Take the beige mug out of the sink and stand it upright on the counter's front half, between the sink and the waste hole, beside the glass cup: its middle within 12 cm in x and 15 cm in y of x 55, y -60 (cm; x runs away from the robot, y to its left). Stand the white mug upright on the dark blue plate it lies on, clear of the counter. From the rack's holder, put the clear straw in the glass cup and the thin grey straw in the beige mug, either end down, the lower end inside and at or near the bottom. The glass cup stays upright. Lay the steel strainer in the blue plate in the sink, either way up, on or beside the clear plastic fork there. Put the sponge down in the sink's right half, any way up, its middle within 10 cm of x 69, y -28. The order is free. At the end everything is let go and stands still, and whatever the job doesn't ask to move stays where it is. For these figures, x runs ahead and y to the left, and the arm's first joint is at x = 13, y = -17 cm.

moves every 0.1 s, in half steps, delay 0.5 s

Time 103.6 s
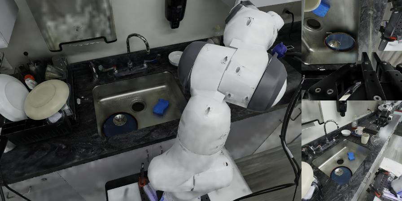C549 R566661414442580484524498403010e541571331

R515554533509502499490
R509540532509500499490
R508534533509500499490
R508530533510500501490
R509530535510500501490
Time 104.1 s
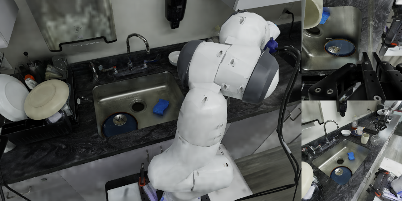C549 R569670415442580484524497403010e541573337

R510532534507500500490
R510534534507500500490
R511532536507500500490e513514523
R510526537509500499490e510512519
R507520536509500499490
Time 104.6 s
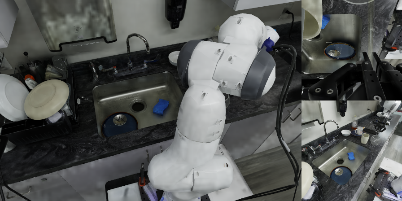C549 R571675416442580484524498403010e542575340

R506514534508500497490
R503512534508500497490
R501512535508500497490
R501510531507500500490
R502508521
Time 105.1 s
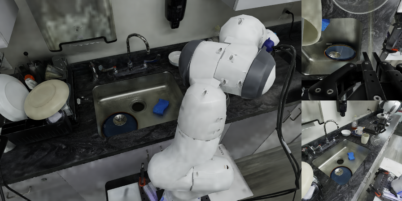C549 R572678416442580484523498403010e543576342

R503506512
R503504505
hold
hold
R499496498
